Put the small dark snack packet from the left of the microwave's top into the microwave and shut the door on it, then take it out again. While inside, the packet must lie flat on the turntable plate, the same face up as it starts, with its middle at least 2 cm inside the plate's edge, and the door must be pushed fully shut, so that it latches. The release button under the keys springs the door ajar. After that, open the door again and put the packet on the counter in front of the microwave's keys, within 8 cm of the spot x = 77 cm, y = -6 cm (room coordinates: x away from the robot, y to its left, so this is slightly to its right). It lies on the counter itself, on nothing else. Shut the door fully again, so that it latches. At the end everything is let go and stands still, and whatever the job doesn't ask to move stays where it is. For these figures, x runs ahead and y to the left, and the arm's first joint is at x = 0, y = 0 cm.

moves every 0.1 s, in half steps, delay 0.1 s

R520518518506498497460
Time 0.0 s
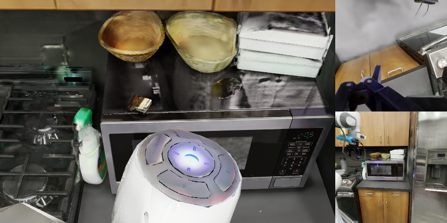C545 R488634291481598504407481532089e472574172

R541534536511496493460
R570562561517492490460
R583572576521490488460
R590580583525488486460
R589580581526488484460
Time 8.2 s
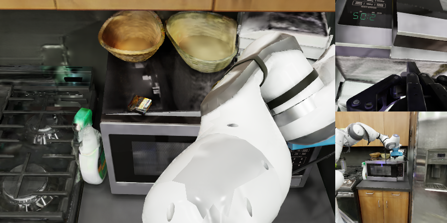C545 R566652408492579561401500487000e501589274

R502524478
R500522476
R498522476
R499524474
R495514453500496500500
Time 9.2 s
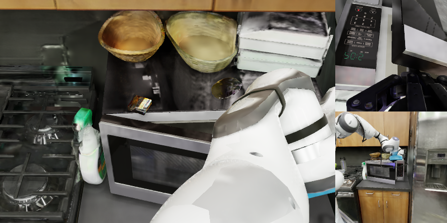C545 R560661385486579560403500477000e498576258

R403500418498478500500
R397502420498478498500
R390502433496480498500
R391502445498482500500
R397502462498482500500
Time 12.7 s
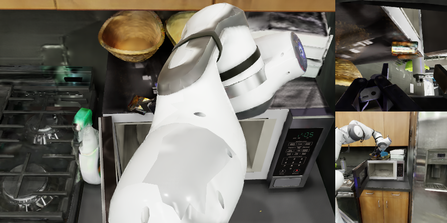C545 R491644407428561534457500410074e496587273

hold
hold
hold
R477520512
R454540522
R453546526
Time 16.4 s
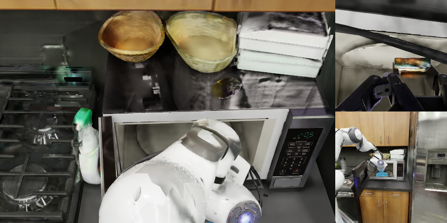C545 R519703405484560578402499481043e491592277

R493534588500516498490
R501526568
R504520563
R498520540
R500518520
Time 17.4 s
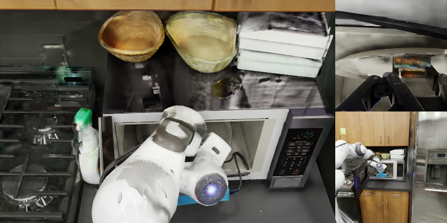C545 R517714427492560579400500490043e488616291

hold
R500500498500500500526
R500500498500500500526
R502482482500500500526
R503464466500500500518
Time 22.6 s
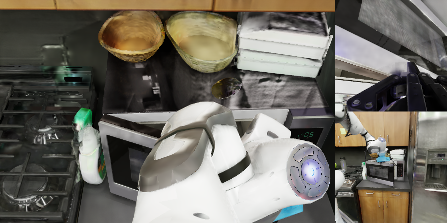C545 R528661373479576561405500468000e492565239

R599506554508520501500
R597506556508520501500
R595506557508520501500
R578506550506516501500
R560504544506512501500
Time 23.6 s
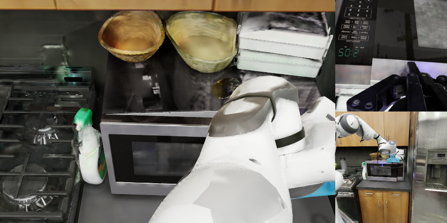C545 R559663393493571570401500490000e499577260

R500502522
R499502528
R499502530
R497502528
R498502524
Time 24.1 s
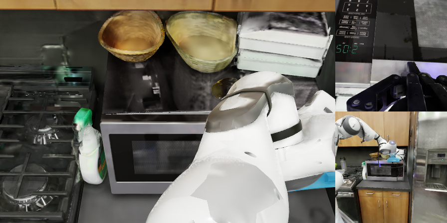C545 R559663397493571570401500490000e499579263

R496502520
R496502518
R496502518
R496502518
R496502516
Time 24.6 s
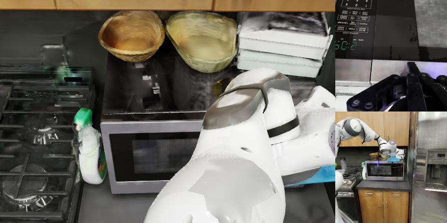C545 R559663400493571570400500490000e499580265

R496502516
R501506488
R506510462
R509512449
R507506452
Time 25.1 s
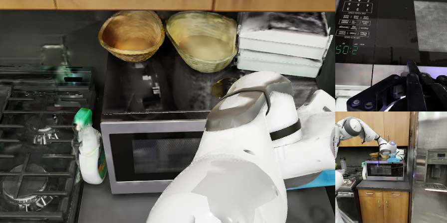C545 R560664397493571570400500490000e500580264

R500504480
R498506496
hold
hold
hold
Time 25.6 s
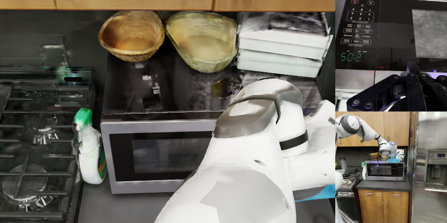C545 R561664392493571570401500490000e500578261

R515530495502502500500
R525556488502504500500
R542592478500506500500
R548604477
R552612485500506498500
R553616491502506500500
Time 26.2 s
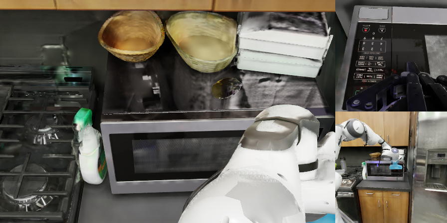C545 R568681388495571570400500493000e504582266

R548616507502506498500
R547618513502506500500
R548612523502506500500
R544608526502506498500
R534578540
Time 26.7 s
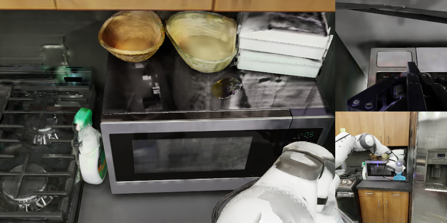C545 R582715388499571570400499499000e515602278

R524556547
R511520553
R507508547
R502500536
R501500528
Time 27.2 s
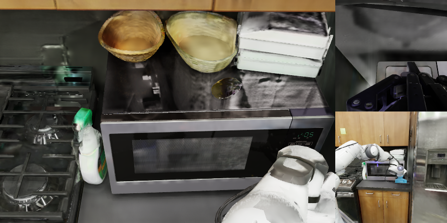C545 R585725398500570571400500500000e518618284

R500502520
R500500522
R500500516
R499498510
hold
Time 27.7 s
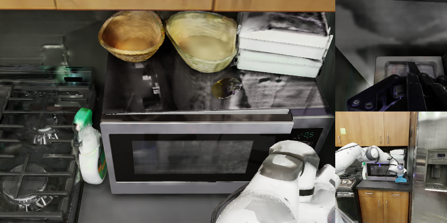C545 R585725404500570571400500500000e518622286

hold
hold
hold
hold
hold
hold
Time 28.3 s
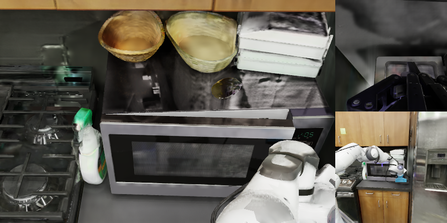C545 R586725404501571571400500500000e518621286

hold
R501492468
R502486434
R499444411498498502500
R490408417
R477378444494494501500
R472376461492492499500
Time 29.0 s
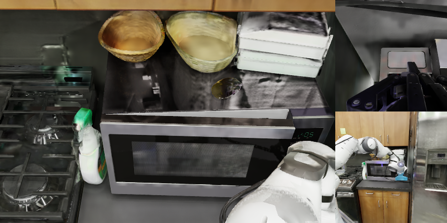C545 R585710390499571571400500499000e516604278

R472376477490492501500
R476376478490494501500
R474374479490494501500
R471374483492492499500
R467376489492492499500
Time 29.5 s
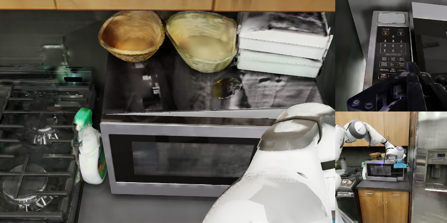C545 R579675386495575566400500492000e507584266

R469376493490494499500
R468398517492494499500
R468422543492496499500
R477476570
R484504585
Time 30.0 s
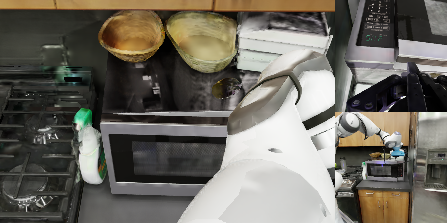C545 R569648392492578562401500487000e503577260

R488522583
R491518573
R496518542
R502528516
R505534490
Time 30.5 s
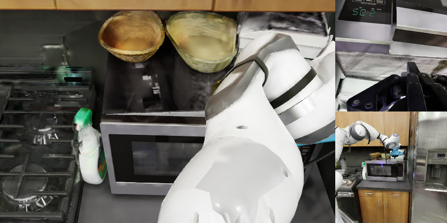C545 R566651409492579561401500487000e504588272

R504528482
R502528476
R503526474
R501526472
R501524470
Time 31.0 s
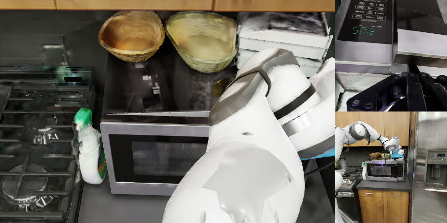C545 R566659405493579561401500487000e504586270

R495516447500494500500
R491508427502490500500
R475502409500488502500
R461502408500490502500
R434504413500484500500
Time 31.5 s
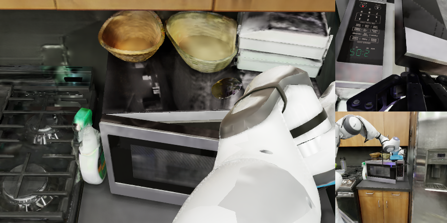C545 R563661389488579560402500481000e502577260

R418506412500480498500
R402506414498480500500
R396504417498480498500
R390504433498480498500
R391506441498482498500
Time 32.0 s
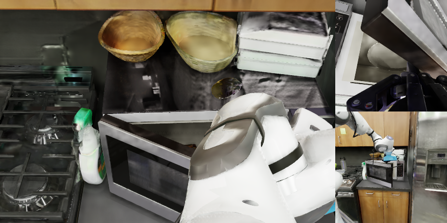C545 R540660370478580556407500464000e496566241

R396506458498484498500
R399504468500484498500
R399504480500486500500
R399506486498486500500
R404506491498486498500
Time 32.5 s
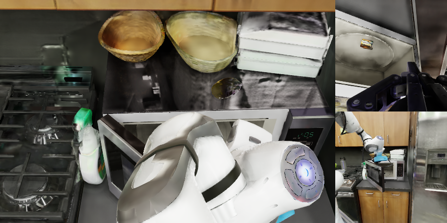C545 R515660362471580552413500451000e491562229

R411504489498486498500
R431502487500490498500
R443502486500494500500
R445504487500496500500
R441504484498494500500
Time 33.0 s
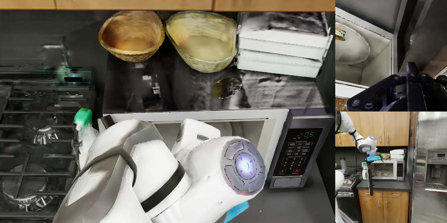C545 R493660360466580548418500442000e488562225

R445504485500494498500
R453504483500494498500
R479504490
R495504493
R504502496
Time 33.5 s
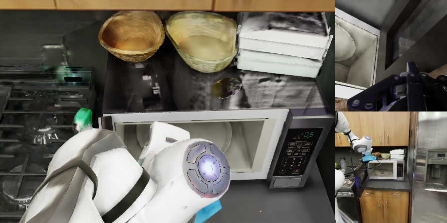C545 R481661358464581547421500439000e486561222

R502504496
R502504496
R500504496
R500502496
hold
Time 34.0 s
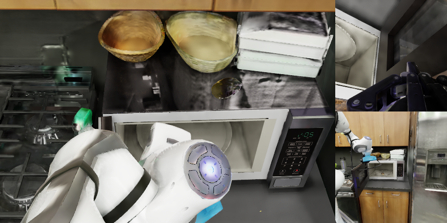C545 R482661358464581547421500439000e486561223

hold
R526496525502500502500
R551492549
R581514578507504507540
R590538587513508511540
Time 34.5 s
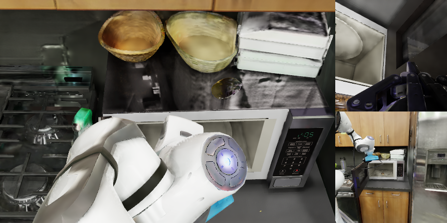C545 R489660364464579549420500440001e488563228

R588566589519512512540
R586572587519512512540
R574584582517518512540
R569594577515522510540
R551604575514528505535
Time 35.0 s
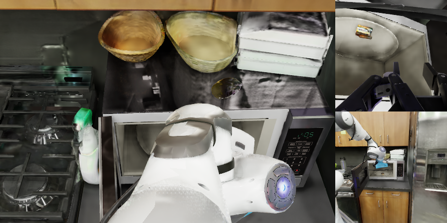C545 R512678384464568564413499451045e493572254

R539608576512534503525
R520590582508530501516
R512570588506522501507
R502546599506518501500
R496546598504516498500
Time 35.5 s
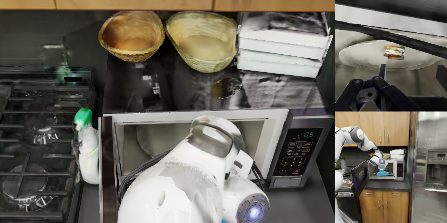C545 R519701403479562576404499474076e495590275

R494538580502512498500
R498524560502510500500
R503506528
R503500510
hold
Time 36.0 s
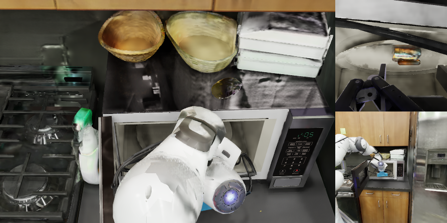C545 R518708418485560579402499482076e494603285

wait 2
R496508524500508498500
R491518547500516498500
R489526549500514498500
R493526533500508500500
R508518517500502500460
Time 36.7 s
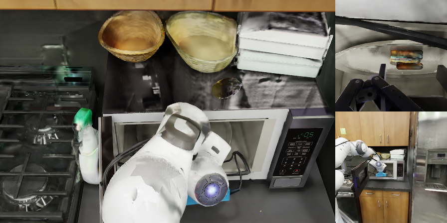C545 R516712424492561579401500490076e491611289

R509518515502500500460
R497518508500500500460
R498506504500500500460
R500496504500500500460
R500500502500500500460
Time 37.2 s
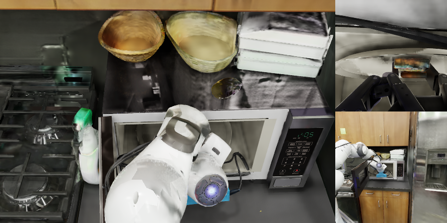C545 R517714427492560580400500490043e491615291

R500502500500500500460
R502480484500500500460
R503458470
R509450427
R512462395
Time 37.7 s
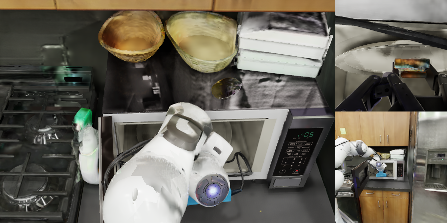C545 R517709422493560579400500491043e491609288

R536488373
R556494379
R577506391
R584514402
R603520432502504500490
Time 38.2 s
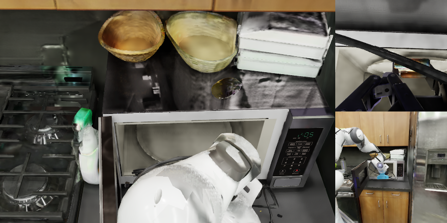C545 R531707393493561579400500491043e496590276

R615528455500512500490
R623536480500514500490
R621540492500514500490
R621540498500514500490
R619542496500514500490
